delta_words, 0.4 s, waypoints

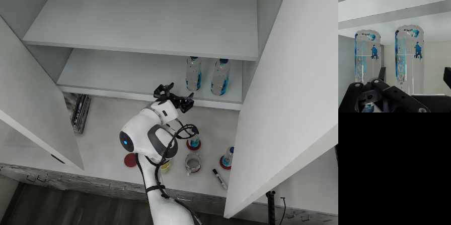R 2 766 543, 52 34 78, -83 -1 55, 88. Camera 1408, -6 87 50, 100 7 0

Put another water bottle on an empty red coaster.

R right 46 up 6 away 77 tipnear 1 ccw 1 tipright 1 close 1
